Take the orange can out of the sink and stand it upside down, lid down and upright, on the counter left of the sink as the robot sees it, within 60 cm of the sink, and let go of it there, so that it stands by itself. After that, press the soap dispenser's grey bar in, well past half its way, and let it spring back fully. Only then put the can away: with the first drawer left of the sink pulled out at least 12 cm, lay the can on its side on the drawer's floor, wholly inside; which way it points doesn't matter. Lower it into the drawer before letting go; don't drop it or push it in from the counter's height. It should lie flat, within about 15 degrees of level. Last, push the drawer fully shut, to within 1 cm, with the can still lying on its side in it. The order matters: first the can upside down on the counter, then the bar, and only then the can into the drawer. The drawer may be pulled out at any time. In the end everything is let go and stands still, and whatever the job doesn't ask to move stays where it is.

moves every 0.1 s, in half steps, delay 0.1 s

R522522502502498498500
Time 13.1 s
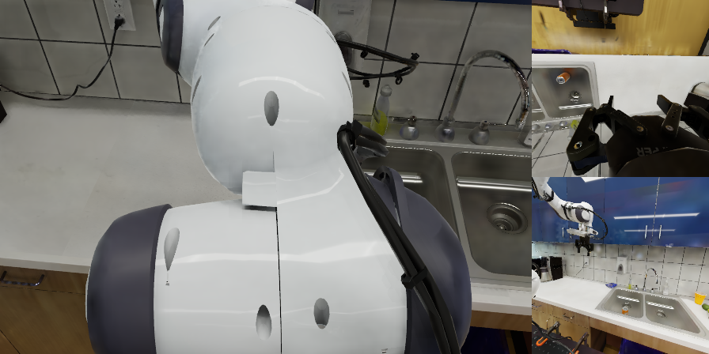C547 R487640415481597513402480506086e502569285

R546542504
R584578509507494495500
R618604511509490494500
R638622511510488492500
R645630510510486492500
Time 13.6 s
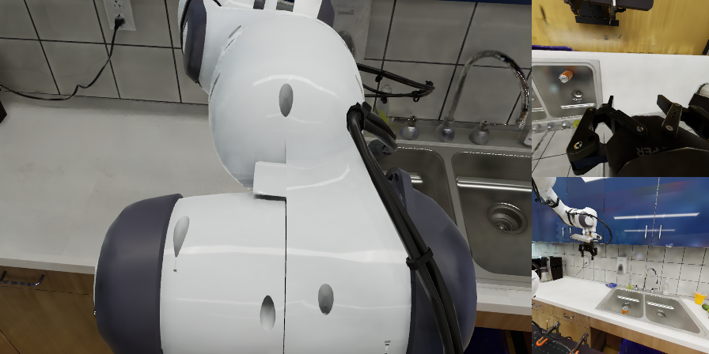C547 R498651416482597515402481504086e503569287

R643630509510486492500
R640628511510486492500
R640626513510486492500
R638626515512486492500
R637626519512486492500
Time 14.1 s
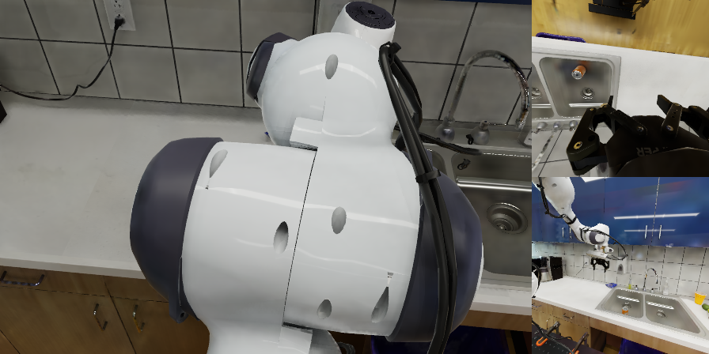C547 R524675417485597519401486496086e507569297

R637628519512486492500
R639628519512486492500
R640628521510486492500
R644628524510486492500
R647628529510486492500
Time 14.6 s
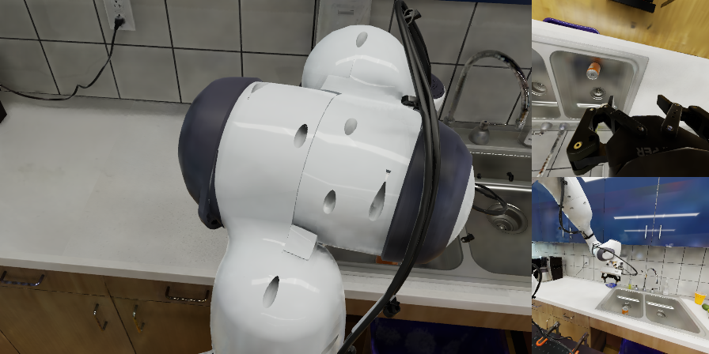C547 R548698418487596524401490489086e511572315

R650630533510486492500
R652632536510486490500
R637644543512486490500
R621654548512486492500
R581664555512488492500
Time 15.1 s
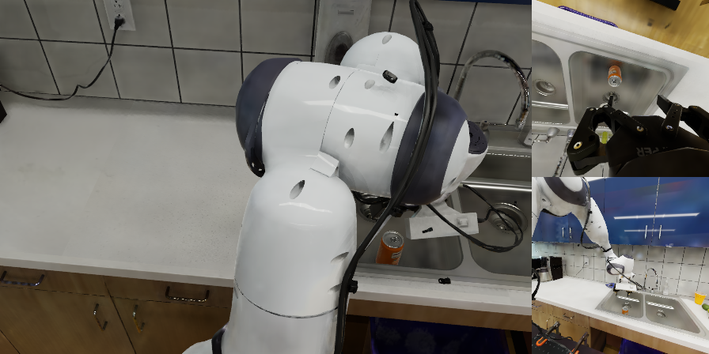C547 R573722419490595528402495482086e520583337

R552668562509490494500
R526640560509492494500
R515610553507494495500
R515562543509496496500
R518524534509498497500
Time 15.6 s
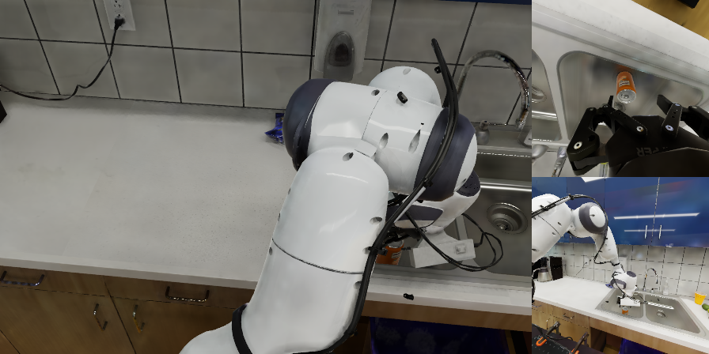C547 R579749424491595530403498477086e532600353

R520500526509498497500
R518490522507498497500
R513490517506500499500
R510494514
R508496510
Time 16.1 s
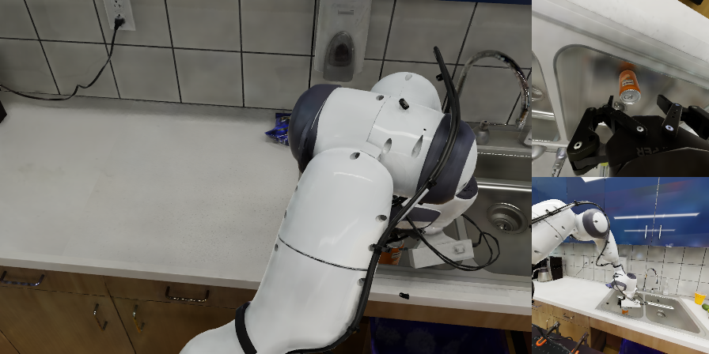C547 R580751427491595531403499476086e533603355

R507498505
R504500503
hold
hold
hold
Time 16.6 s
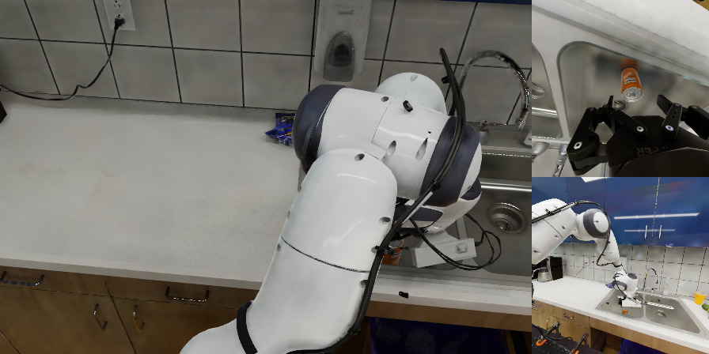C547 R581750428491594533403499476086e534604355

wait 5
R496528509
R493558517
R491588527
R490606533
R496598532
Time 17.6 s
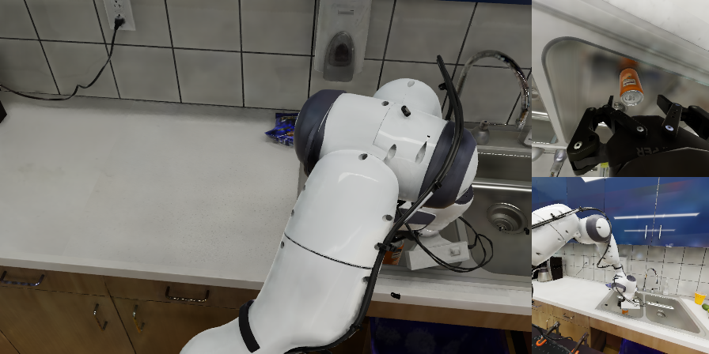C547 R579757430491594533403499476086e535608357

R503580529
R508548524
R511522518
R510504514504498499460
R506496509504498499460
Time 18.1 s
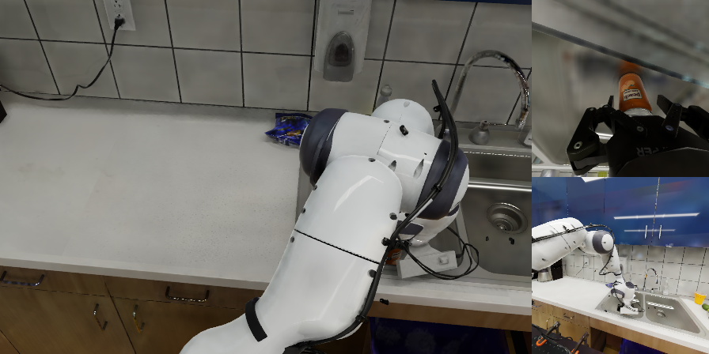C547 R578770433492594532403499476085e538619363

R503494505502498500460
R502496502500500500460
R500498500500500500460
R496500497500500500460
R498500498500500500460
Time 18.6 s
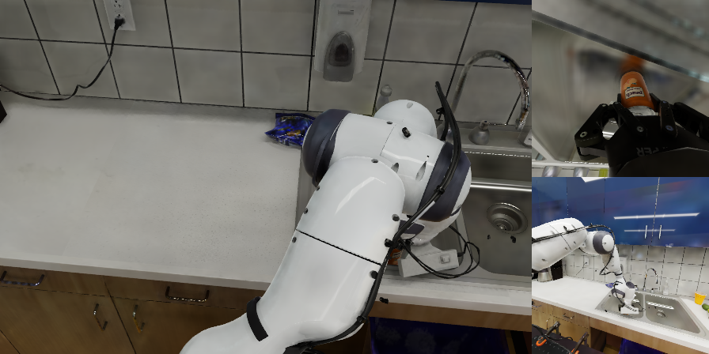C547 R579769434492594533403500476058e539619362

R498500498500500500460
R498500498
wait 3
R498468498
R498438498
R498382498
R497330495
R469302492489494492490
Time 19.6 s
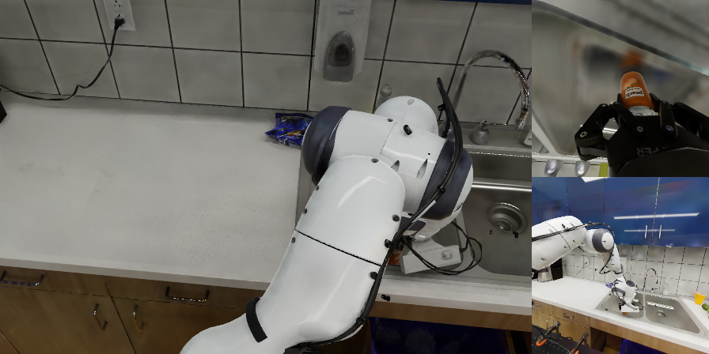C547 R580764436493594534403502475058e536616361

R437294489480486486490
R391338486468478472490
R358386485458472460490
R343436482454468453490
R347466483453466447490
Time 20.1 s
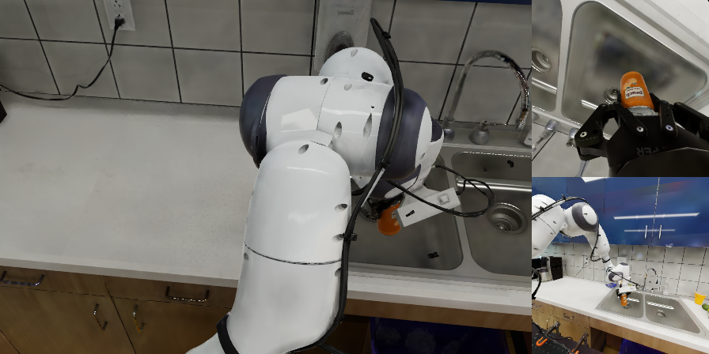C547 R566735439507598518411515456058e512597356

R360478485453466443490
R380476491454466441490
R395474497454468437490
R405472507457466435490
R409468518459466432490
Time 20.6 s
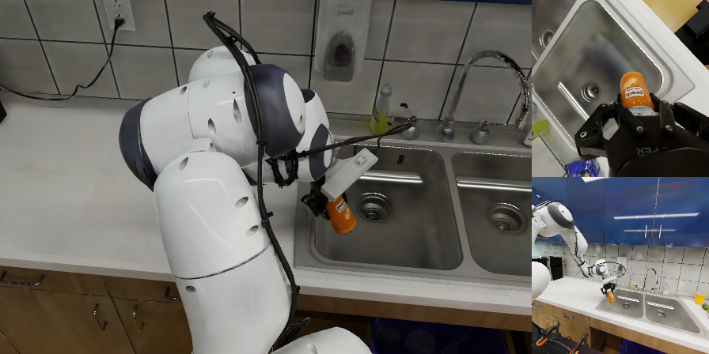C547 R538734437533594498432522430058e482598355

R410466528460464430490
R408462534462464428490
R408458538463462426490
R405454542464462427490
R402452545464460427490
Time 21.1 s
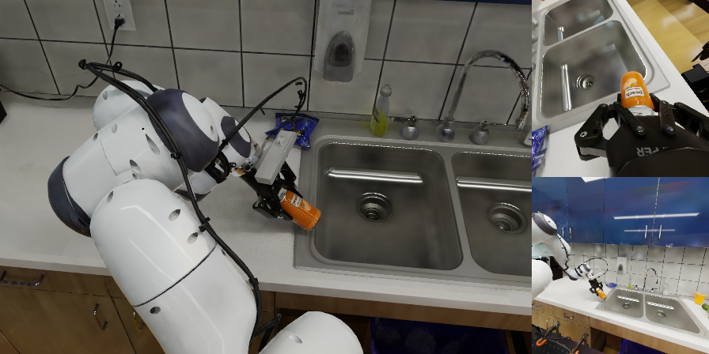C547 R515733437565575487463517408058e459611351

R396458546466460427490
R390464547466458429490
R408502546474466440490
R425536543482476452490
R458546541494486464490
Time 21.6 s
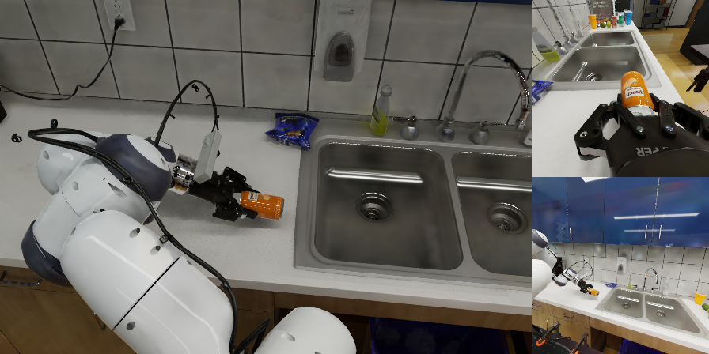C547 R493735440588546493492501400058e446629349

R483540540501492474490
R497510538506498481490
R502482533507500485490
R501464531508502489490
R499464526508502491490
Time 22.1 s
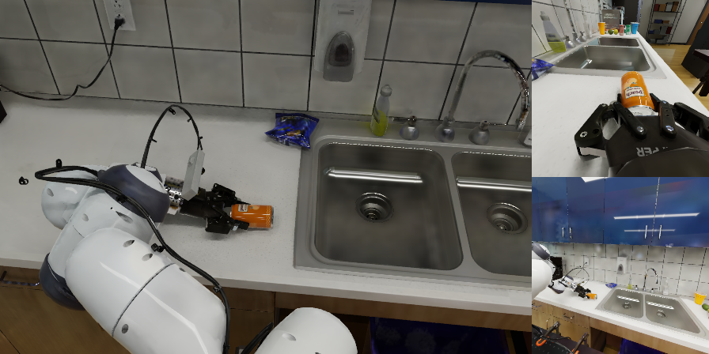C547 R490746441593537496498496400058e444645351

R498464522508502491490
R499464518508502491490
R497468516508500491490
R500476512507500493490
R501484506507500495490
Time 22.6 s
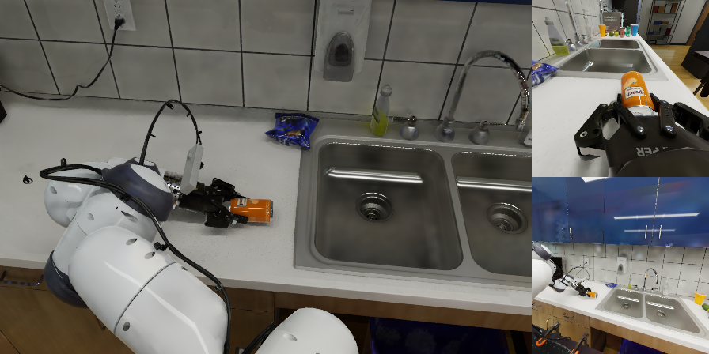C547 R489743444593536496497498400058e445646352

R504492503505500497490
R504496499
R504498499
hold
hold
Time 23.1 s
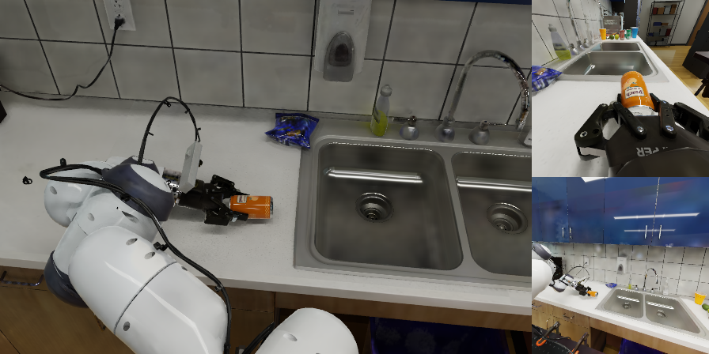C547 R489742445594534497497500400058e445646352

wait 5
R498514498501500504490
R498526498501500508490
R498532498500500510490
R498538498500500510490
R496532497501502508490
R494528497501502508490
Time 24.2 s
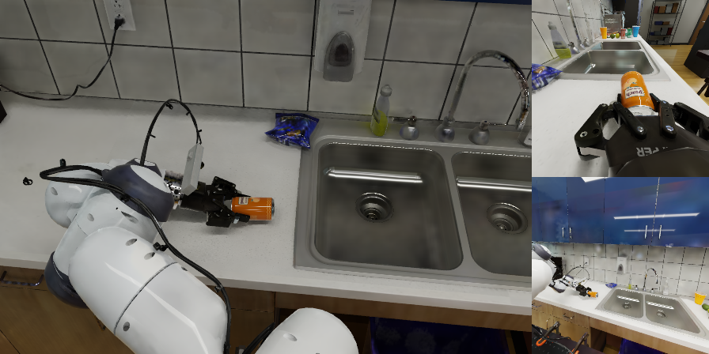C547 R490744445594535498498500400058e445646352

R494522497501502508490
R492518499501502508490
R492518499499504508529
R494516497499504508529
R494516499499504508529
